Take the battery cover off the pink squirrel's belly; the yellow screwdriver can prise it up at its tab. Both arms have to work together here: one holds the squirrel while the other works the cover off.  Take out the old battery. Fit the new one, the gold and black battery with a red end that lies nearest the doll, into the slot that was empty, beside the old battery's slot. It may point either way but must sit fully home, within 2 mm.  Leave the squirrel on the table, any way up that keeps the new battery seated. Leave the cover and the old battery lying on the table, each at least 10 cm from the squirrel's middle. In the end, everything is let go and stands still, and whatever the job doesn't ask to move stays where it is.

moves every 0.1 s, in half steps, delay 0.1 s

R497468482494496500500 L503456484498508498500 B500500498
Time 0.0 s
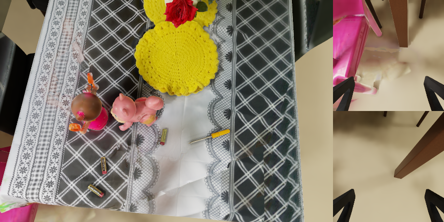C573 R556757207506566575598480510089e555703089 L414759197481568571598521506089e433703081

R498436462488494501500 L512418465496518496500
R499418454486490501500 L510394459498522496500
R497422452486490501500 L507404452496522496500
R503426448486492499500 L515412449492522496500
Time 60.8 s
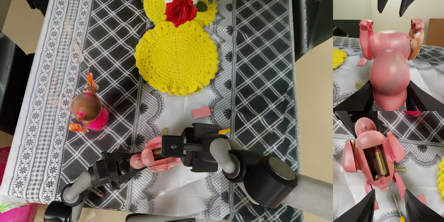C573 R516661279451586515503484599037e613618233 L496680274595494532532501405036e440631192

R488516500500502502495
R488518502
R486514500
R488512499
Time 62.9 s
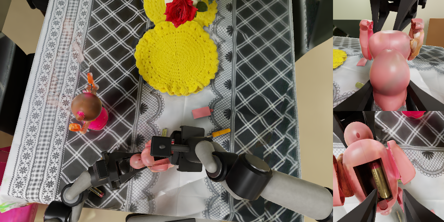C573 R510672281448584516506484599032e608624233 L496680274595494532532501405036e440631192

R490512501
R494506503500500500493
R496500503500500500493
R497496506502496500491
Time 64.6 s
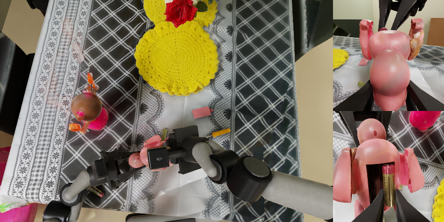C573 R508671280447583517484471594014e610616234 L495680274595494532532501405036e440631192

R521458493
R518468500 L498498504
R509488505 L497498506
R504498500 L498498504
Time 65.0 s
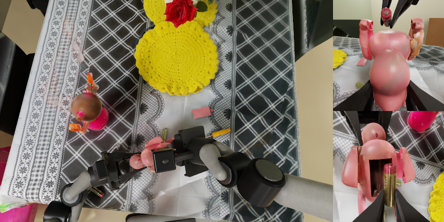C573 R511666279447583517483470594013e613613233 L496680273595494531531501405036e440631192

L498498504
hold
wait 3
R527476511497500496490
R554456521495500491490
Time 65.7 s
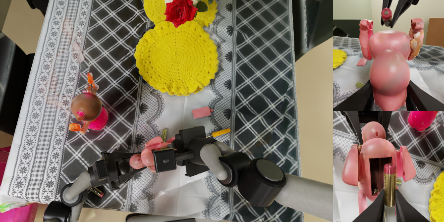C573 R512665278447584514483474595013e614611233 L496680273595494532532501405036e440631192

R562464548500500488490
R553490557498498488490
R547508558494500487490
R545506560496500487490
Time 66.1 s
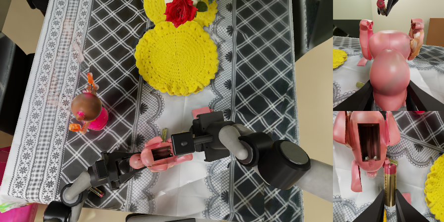C573 R524662287455588511481478596013e617604233 L495680274595494532532501405036e440631192

R542498564498498488490
R539498559498496488490
R539500559498496488490
R539500561496498487490
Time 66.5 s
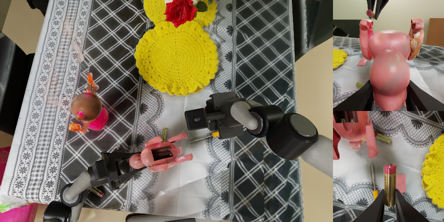C573 R534664298463593507479485597013e615601235 L495680274595494532532501405036e440631192

R539500559496498487490
R537500559498496488490
R537500559496496487490
R537500557496498487490
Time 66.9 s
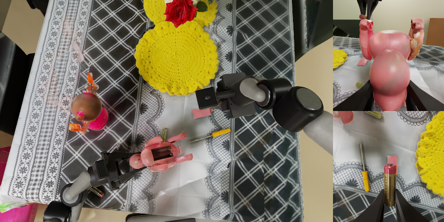C573 R543665309472596502477491597013e611600238 L495680274595494532532501405036e440631192

R535506557496498487490
R533512557496496487490
R532516552495496489490
R523532541497496492490
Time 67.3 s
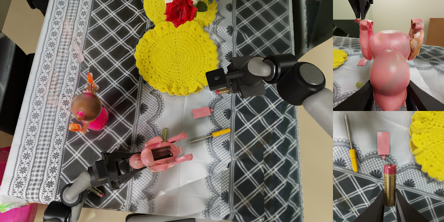C573 R553668321482598498477498597013e604600243 L495680274595494532532501405036e440631192

R516550534499496494490
R511556526497496494490
R503568510
R492572503
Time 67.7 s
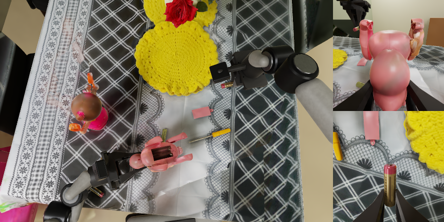C573 R558677328487599496476500597013e595604246 L495680274595494532532501405036e440631192

R488574499
R492568499
R492554499
R490542501
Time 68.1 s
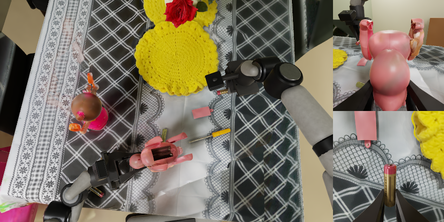C573 R558691328487599495476502597013e589610247 L495680274595494532532501405036e440631192

R488532500
R490526501
R492518501
R494516499
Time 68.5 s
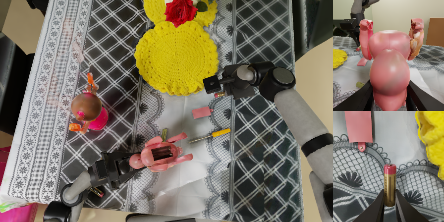C573 R558697328487599495475501597013e585612248 L495680274595494532532501405036e440631192

R494516501
R494516499
R492518497
R492512499
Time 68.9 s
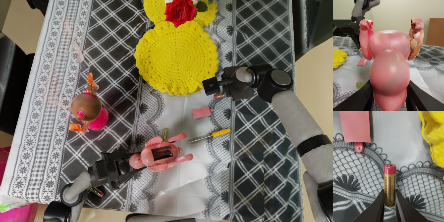C573 R558700328487599495475501597013e583614248 L495680274595494532532501405036e440631192

R492508499
R492508501
R494506501
R494504497
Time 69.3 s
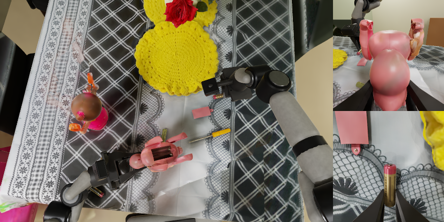C573 R558701328487599496475501597013e581614248 L495680274595494532532501405036e440631192

R494502499
hold
hold
R494500499
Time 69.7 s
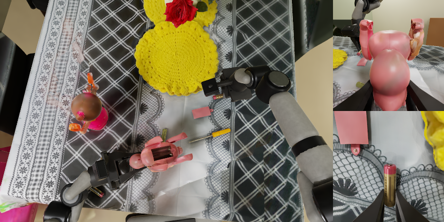C573 R558702328487599496475501597013e581615248 L495680274595494532532501405036e440631192

R496500500
hold
hold
hold
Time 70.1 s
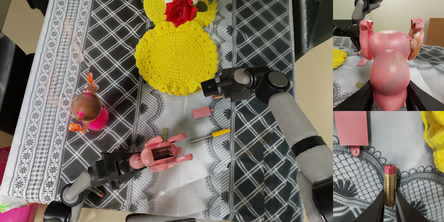C573 R557702328487599496475501597013e581615248 L495680274595494532532501405036e440631192

hold
R500500500500500500516
R498498500500500500516
R498498500500500500514
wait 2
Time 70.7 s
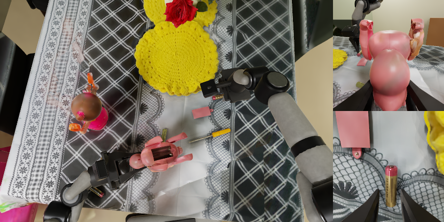C573 R557702328487599495474501597027e582614248 L495680274595494532532501405036e439630191

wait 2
R502452502 L512458498502498498490
R500404502 L525416495503498494490
R501386508504498497500 L543426491507496493490
R510402503507496493500 L549466494505490491490
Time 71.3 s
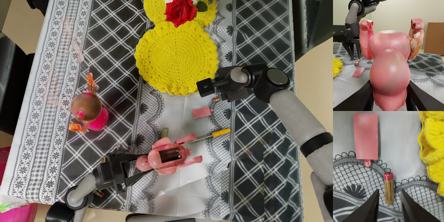C573 R553692327486599495472501596027e586610248 L501671272594491532532501405036e437626190

R498432486503492494500 L564488486505490489490
R498462484499494496500 L555496483503496488490
R488460482503490492500 L554488487505496489490
R475456471505484491500 L562488488505492489490
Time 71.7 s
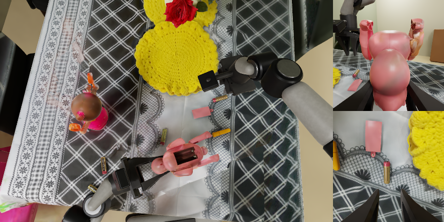C573 R552679325489599498467498595027e593602247 L511669270591485537538501407036e438628190

R462450463505480491500 L576478485508492483490
R478462479503488492500 L558486485506496487490
R477464477503486492500 L554490487503496488490
R475462471503484488500 L562486488505492489490
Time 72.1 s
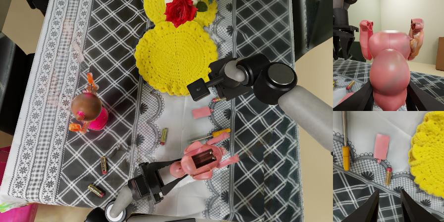C573 R545671320494600501456496590027e596597246 L522666268588477541543502410036e442634189

R461454461505478489500 L576478486508492483490e538554487
R473462478505486493500 L556482489506496487490e530542486
R474462479505486493500 L554492485502494488490
R475462473505484489500 L560486489505492489490
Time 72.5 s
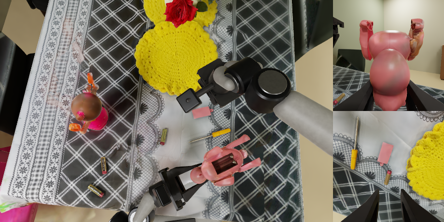C573 R538664314499600504445496584027e597591245 L534664266584469544547502412036e448641188

R463456461505478489500 L576478485508492483490
R474462479505486493500 L556484489504494486490
R474464479505486491500e488460498 L552490490503494488490
R472464470505482489500e484456496 L560490487505492489490
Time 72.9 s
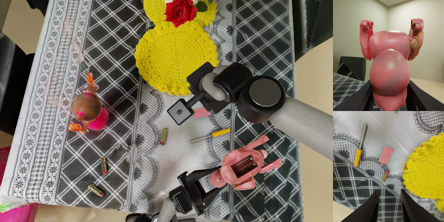C573 R532657309505600508436497576027e596586245 L545661264579460546551501414036e456649187

R458452464507478489500 L576484486506492485490
R463458477507484495500 L554488489503494488490
R461472471505482493500 L523496495501498494490
R458480462503478490500
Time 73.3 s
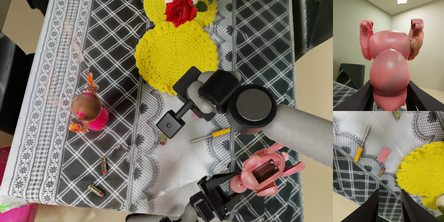C573 R525649304508599514427497568027e593579244 L556659262574454548555500416036e464655185

R453476460503474490500
R440482462505472495500e464470501
R439500460503470494500e459476503
R438506462501472496500
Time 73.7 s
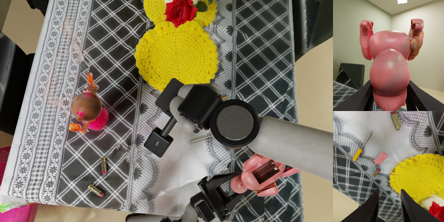C573 R517646297511598518416500555027e589576244 L557659262574454548555500416036e465655185

R441514470500476498500
R443526471500474498500
R440534466498472498500
R459524475498482500500
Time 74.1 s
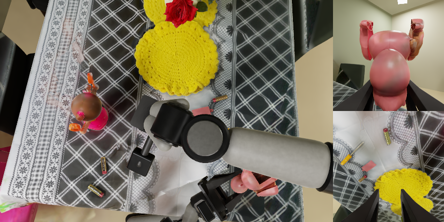C573 R505649290509598520408500539027e582577246 L557659262574453548555500416036e465655185

R460524479498484500500
R451528476498478500500e461510505
R443538469498474500500e455514504
R455524470498480500500
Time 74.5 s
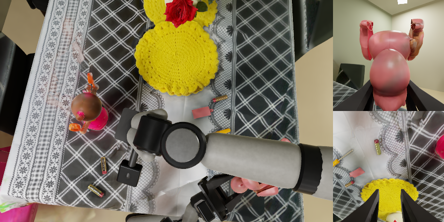C573 R496655286506598520403501526027e576580247 L557659262574453548555500416036e465655185

R457522474498482500500
R453528476498478498500
R443538471498474500500
R455524470498482500500
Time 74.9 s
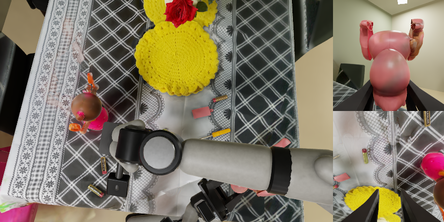C573 R486660282503598520401501512027e569583248 L557659262574453548555500416036e465655185

R455524470498482500500
R451528474500478500500
R443536469498474500500
R458524468498480500500
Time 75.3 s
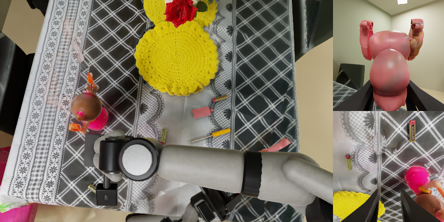C573 R477665277500598519400500498027e562587247 L557659262574453548555500416036e465655185

R463534477498484500500
R464550485498484498500
R466560486498484498500
R472538480498488500500
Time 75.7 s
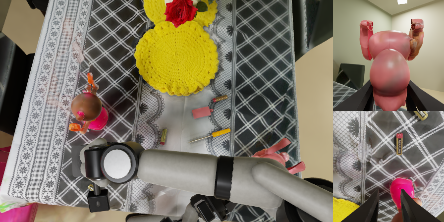C573 R469673274498598519401501487027e554592246 L557659262574453548555500416036e465655185

R481530488498492502500
R494534501
R501540504
R502534500
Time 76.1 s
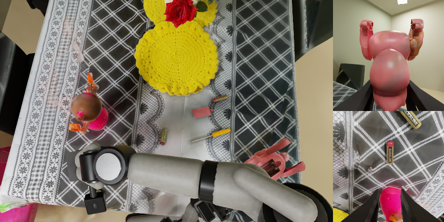C573 R466679273496598518402499482027e549596245 L557659262574453548555500416036e465655185

R500524500
R497518496
R498518498
R500518500
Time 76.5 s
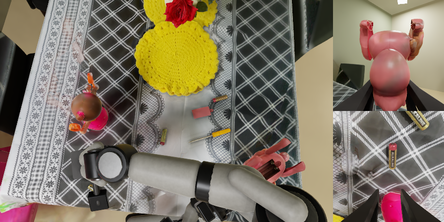C573 R466684274496598517402500483027e548599244 L557659262574453548555500416036e465655185

R500516500
R498516500
R498512498
R500506496
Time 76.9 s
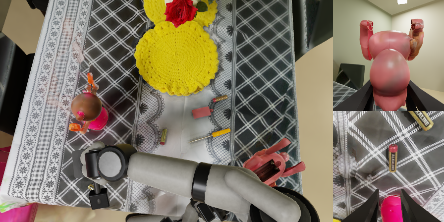C573 R466687274497598517401500483027e546601243 L557659262574453548555500416036e465655185

hold
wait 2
R499526496
R495544493502500498500
R496548487
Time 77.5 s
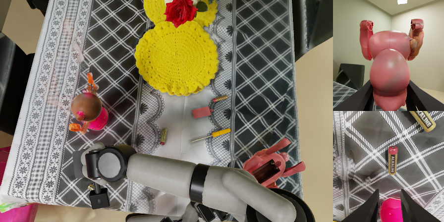C573 R466690274497598518402500482027e545602242 L557659262574453548555500416036e465655185

R491536489
R493528493
R497516496
R498514498
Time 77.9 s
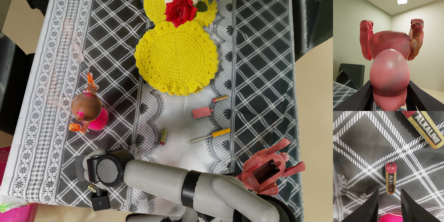C573 R465698273498598518402501483027e542606240 L557659262574453548555500416036e465655185

R498512502
R498516500
R498514500
R496514500
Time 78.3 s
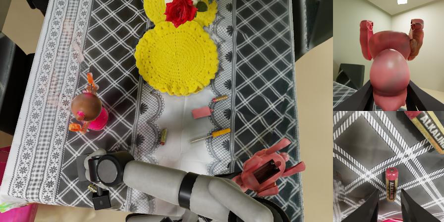C573 R465701273498598519402501483027e540608239 L557659262574453548555500416036e465655185

R498510500
R498508500e500514498
R496504500500498500473e502512500
R500504496498500500473
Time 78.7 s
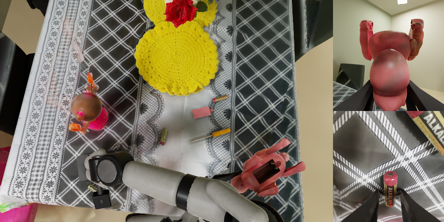C573 R464703274497598519402500482021e539609238 L557659262574453548555500416036e465655185

R504502497498500498486
R502500496498502498488
R500500496498500500488
R502500498498500500488
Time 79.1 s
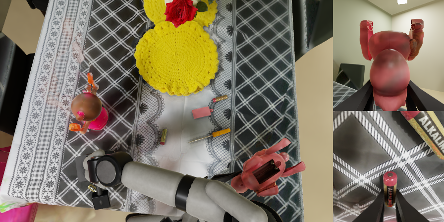C573 R464703274497598519402501481013e539610238 L557659262574453548555500416036e465655185

hold
hold
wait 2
R501452492
R502404482
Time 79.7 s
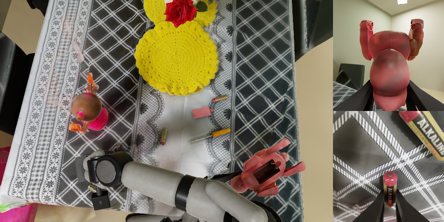C573 R464702272497598517402500481013e540609239 L557659262574453548555500416036e465655185

R513378496506502499490
R526384503506506497490
R549396514504514499490
R575404532502524498490
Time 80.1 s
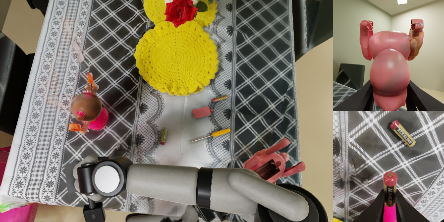C573 R465680267496599516402499481013e552600245 L557659262574453548555500416036e465655185

R599422545502530496490
R605432550502532498490
R607438548502532498490
R607438548500534498490
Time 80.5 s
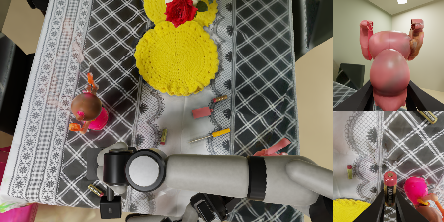C573 R482665272500599516400500500013e569589248 L557659262574453548555500416036e465655185

R603436545500534500490
R601434545502534500490
R605436544502534498490
R603434543500532498490
